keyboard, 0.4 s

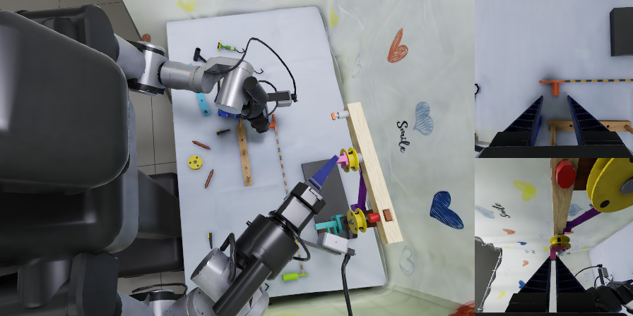R 174 529 143, 70 -1 71, 1 100 0, 11. L 92 918 386, 40 91 6, 14 0 -99, 52. Camera 970, 0 96 27, 100 0 0

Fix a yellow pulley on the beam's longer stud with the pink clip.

R> f4 x11 L> x1
